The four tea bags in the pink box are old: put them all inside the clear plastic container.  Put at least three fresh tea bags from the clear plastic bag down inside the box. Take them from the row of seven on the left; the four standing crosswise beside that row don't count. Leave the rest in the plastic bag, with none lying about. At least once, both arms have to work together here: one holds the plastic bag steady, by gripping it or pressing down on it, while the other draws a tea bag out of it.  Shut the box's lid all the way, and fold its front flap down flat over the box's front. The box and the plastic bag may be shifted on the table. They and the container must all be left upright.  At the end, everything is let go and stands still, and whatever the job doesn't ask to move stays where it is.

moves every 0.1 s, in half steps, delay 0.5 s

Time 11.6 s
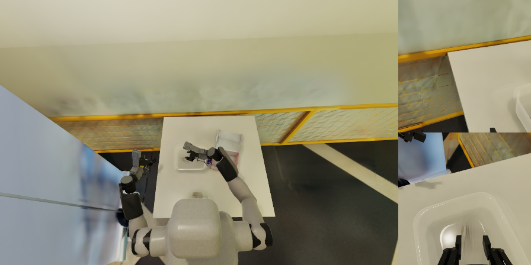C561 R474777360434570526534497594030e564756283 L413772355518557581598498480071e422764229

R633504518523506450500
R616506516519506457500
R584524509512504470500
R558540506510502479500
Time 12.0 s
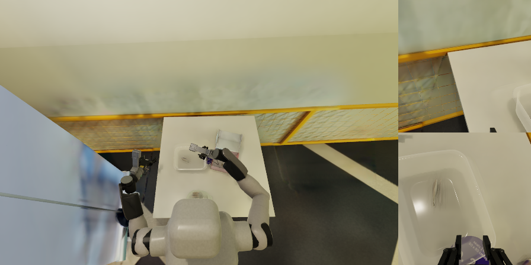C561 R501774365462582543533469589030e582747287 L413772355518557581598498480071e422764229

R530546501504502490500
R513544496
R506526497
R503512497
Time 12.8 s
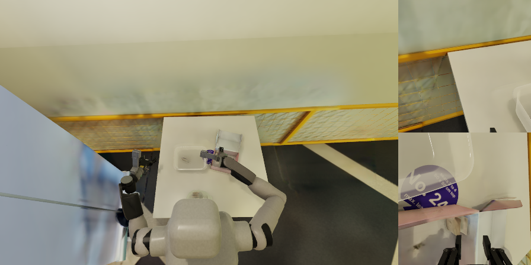C561 R531782369497580559521442579030e597739283 L413772355518557581598498480071e422764229

R506544514
R506554508
R503550506
R501536501e484528482
R500526497e486526483
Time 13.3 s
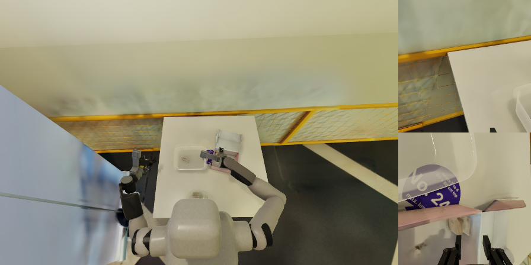C561 R531783369497581559521443579030e597740282 L413772355518557581598498480071e422764229

R497518494
R500512497
R500504494
R498502487
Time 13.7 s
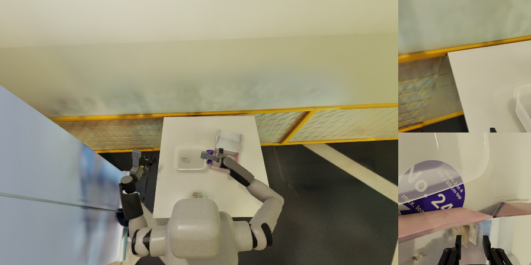C561 R532791371497580560520442579030e595743280 L413772355518557581598498480071e422764229

R496500482e494514483
R497502480e494516480
R491496486
R497484497
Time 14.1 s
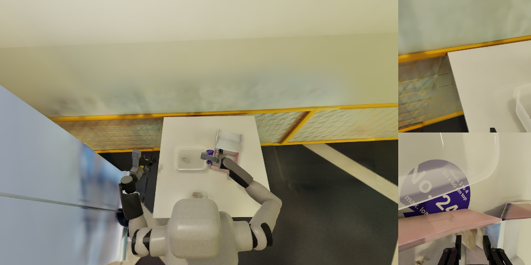C561 R532795371497581559520443579030e593747278 L413772355518557581598498480071e422764229

R502486513
R506492520
R506512514e483518492
R501524507e479526482
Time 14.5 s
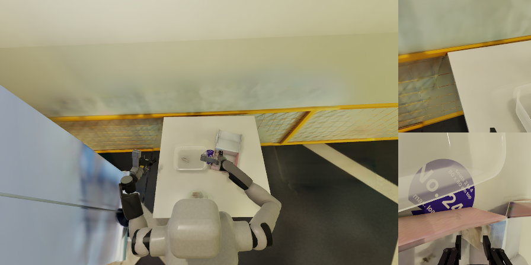C561 R532795368498581559520442579030e592749276 L413772355518557581598498480071e422764229

R496538490
R497534486
R498520490500500500468
R500508494500500500468
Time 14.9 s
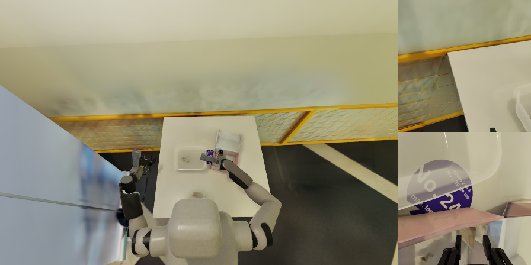C561 R532794370498580560520442579030e592749276 L413772355518557581598498480071e422764229

R500500500500500500481
hold
hold
hold
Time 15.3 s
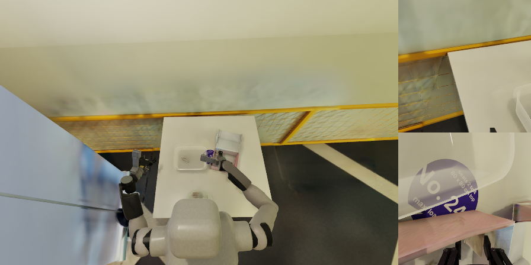C561 R532799369497580559520442579030e589752273 L413772355518557581598498480071e422764229

hold
hold
hold
hold
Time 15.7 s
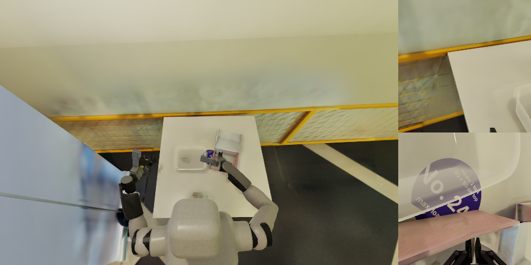C561 R532800369497581559520442579003e589752272 L413772355518557581598498480071e422764229

R501486499
R500474497
R503438497
R503414491
R503388494
R501382493
R483382497499498510497
R465388496495496520497
R442404496489496531497
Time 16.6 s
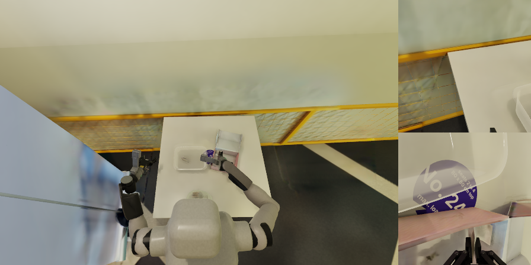C561 R532792367497581558521444580003e591749275 L413772355518557581598498480071e422764229

R426422498485494538497e482478536
R415454498481494545497
R412480498479496547497
R407526490475494548497
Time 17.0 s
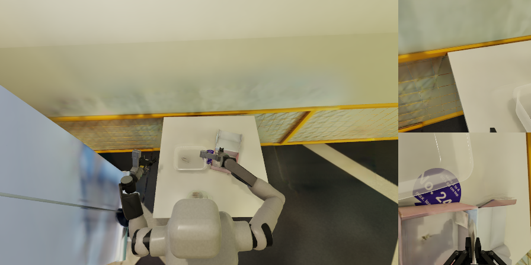C561 R529771364492583555522447582003e595740283 L413772355518557581598498480071e422764229

R404554490475492548497e444566468
R414568485475494546497e454556464
R426568490478496540497
R449552489482496527497
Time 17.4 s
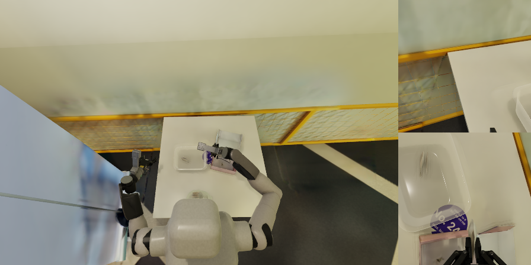C561 R513758363466583544531465588003e591739288 L413772355518557581598498480071e422764229

R467536490486498517497
R486514497494500509497
R496508499e504500499
Re510496501
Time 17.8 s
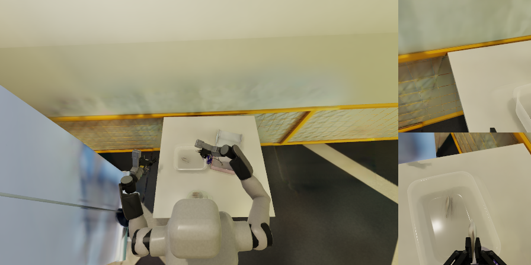C561 R494766361438572530533490594003e580750284 L413772355518557581598498480071e422764229

R504506501
R504504501
hold
hold
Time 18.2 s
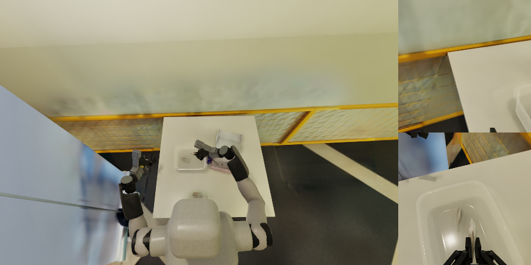C561 R488772360430567524532500595003e575755281 L413772355518557581598498480071e422764229

hold
hold
hold
R497512503
R496524504
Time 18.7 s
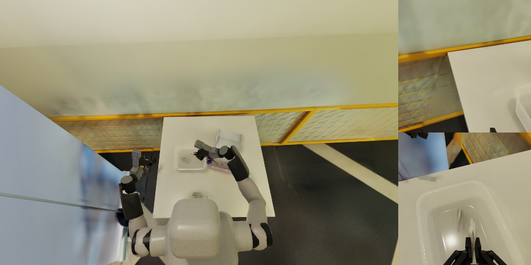C561 R488772360429567524532500595003e576754281 L413772355518557581598498480071e422764229

R492552509
R490574513
R490586513
R489586511
R490566507499500499519
R492544503499500499519
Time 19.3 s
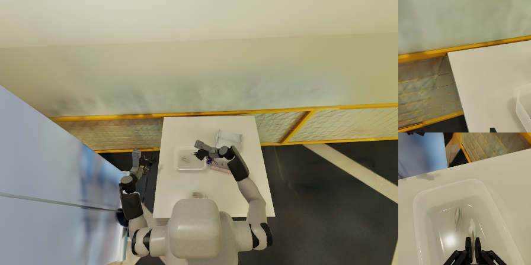C561 R488774361430567524532500595003e575755281 L413772355518557581598498480071e422764229

R496518501499500501514
R497508500
hold
hold
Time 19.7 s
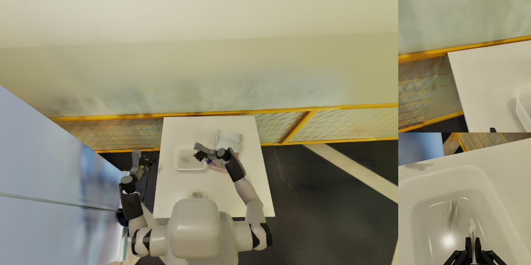C561 R487789365430567524532499595003e572757279 L413772355518557581598498480071e422764229

hold
hold
hold
hold
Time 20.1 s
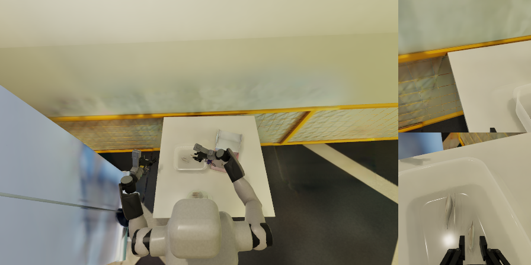C561 R486795365430567524532500595020e570757279 L413772355518557581598498480071e422764229

hold
R500486497
R499474499
R500440500
R503412503503500497500
R517402508508502491500
R531408508511502486500
R551438508514504474500
R567462509519504466500
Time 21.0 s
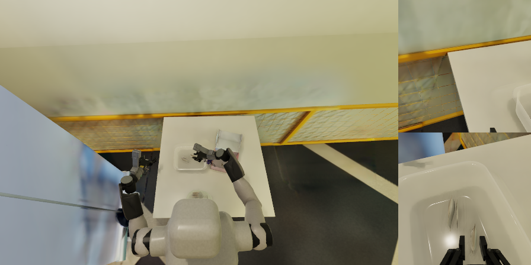C561 R485793364429567523532501595020e570757279 L413772355518557581598498480071e422764229

R589486509524506456500
R608498510526508447500
R612504509528508446500e576440508
R612504509528508446500e569438506
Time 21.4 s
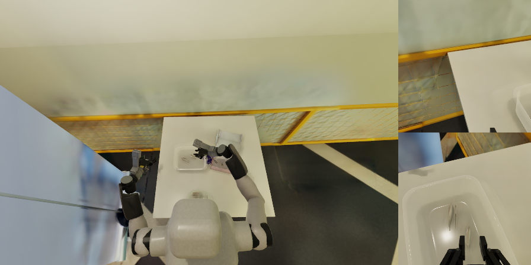C561 R490775365435571527534495594020e575752284 L413772355518557581598498480071e422764229

R602506510523506450500
R585506508521504459500
R562524511515504470500
R544544512510504479500
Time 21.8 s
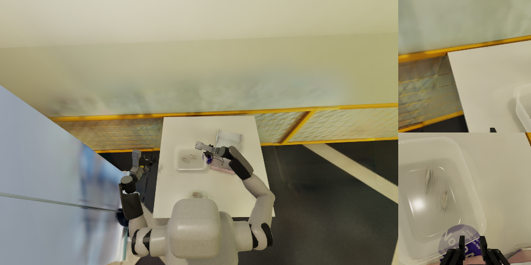C561 R506773367458582540534473590020e585746286 L413772355518557581598498480071e422764229

R526546508503502489500
R511542503
R503520503e491524486
R500508500e493518490
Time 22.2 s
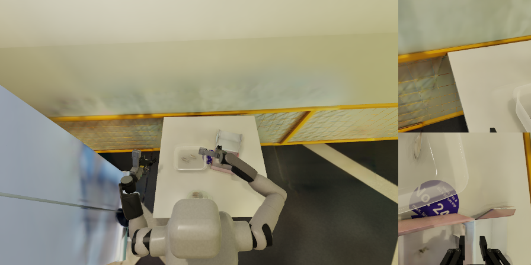C561 R527775369491582557523447581020e597736286 L413772355518557581598498480071e422764229

hold
hold
hold
hold
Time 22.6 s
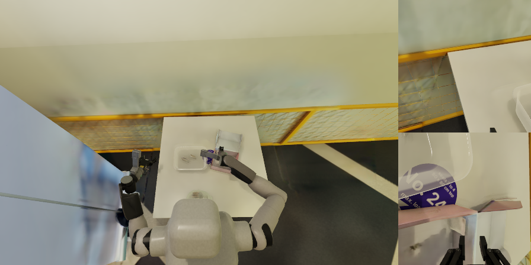C561 R532782371497581559520443579020e597737285 L413772355518557581598498480071e422764229

R503508503503512500500
R503516503503522500500
R497528503499514501500
R494536503
R503536506
R501536504
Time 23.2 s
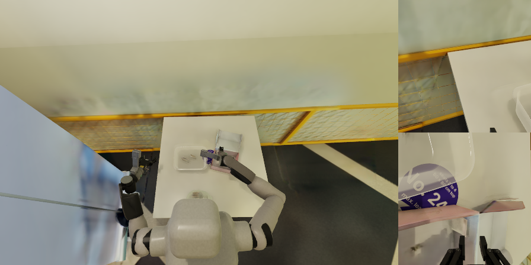C561 R532783371497581559520443580020e596739283 L413772355518557581598498480071e422764229

R500530503e479530479
R501522501e479530479
R499518496
R500514497
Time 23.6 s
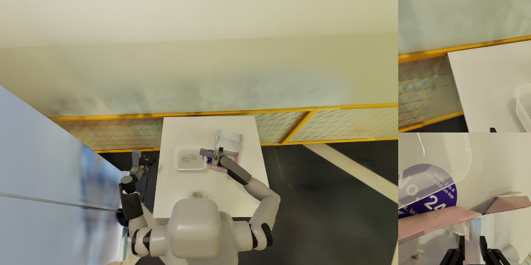C561 R532788372503580560528442577020e591745282 L413772355518557581598498480071e422764229

R500506500
hold
hold
hold
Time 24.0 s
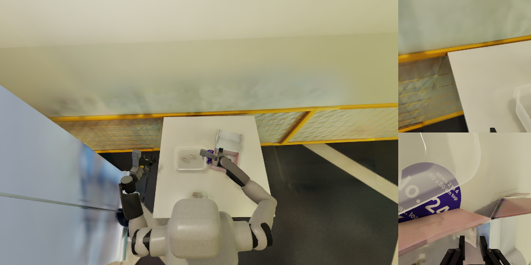C561 R533793373503580560528442577020e588749279 L413772355518557581598498480071e422764229

R497500497
R496502496
R496502490
R494502483
R494502477e493516482
R496502479e491518477
R491510486
R496512496
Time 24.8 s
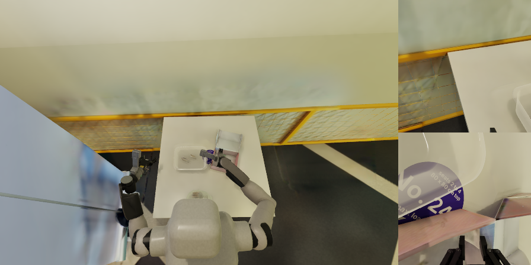C561 R533794373503581559529443577020e587750278 L413772355518557581598498480071e422764229

R501518504
R503522508
R501516504499500499478e483516486
R500506500500500500478e487512490
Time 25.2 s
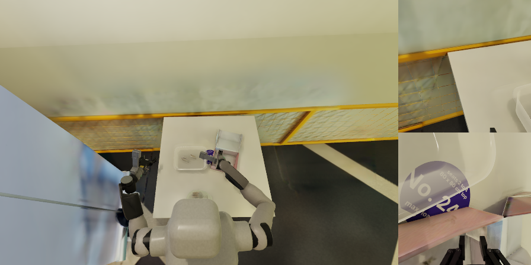C561 R532795369503581559528442577020e586753275 L413772355518557581598498480071e422764229

R496502496499500501489
hold
hold
R503496503
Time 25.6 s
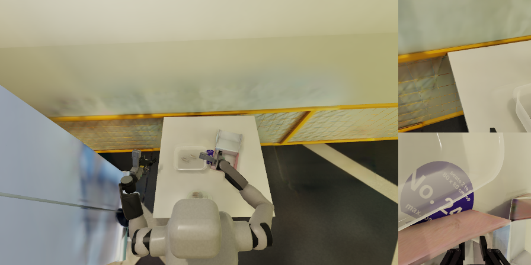C561 R532798370503580559528442577015e584755274 L413772355518557581598498480071e422764229

hold
hold
hold
hold
